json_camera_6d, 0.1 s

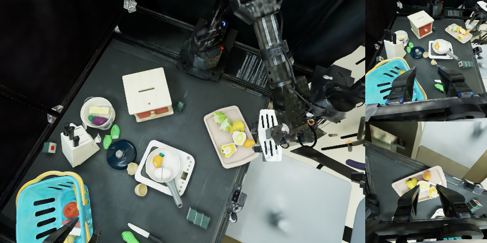R 243 63 625, 0 26 97, -1 97 -26, 44. L -229 249 436, 22 -56 80, 96 26 -8, 52. Camera 700, 0 -27 -96
{"right": {"position": [0.243, 0.063, 0.625], "rotation": [1.000, 0.013, -0.001, -0.013, 0.966, -0.258], "gripper": 0.044}, "left": {"position": [-0.229, 0.249, 0.436], "rotation": [0.166, -0.784, -0.598, 0.961, 0.263, -0.079], "gripper": 0.052}}

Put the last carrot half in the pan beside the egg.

{"right": {"position": [0.250, 0.066, 0.623], "rotation": [1.000, -0.016, 0.002, 0.016, 0.964, -0.265], "gripper": 0.044}, "left": {"position": [-0.229, 0.249, 0.436], "rotation": [0.165, -0.784, -0.599, 0.961, 0.264, -0.081], "gripper": 0.052}}
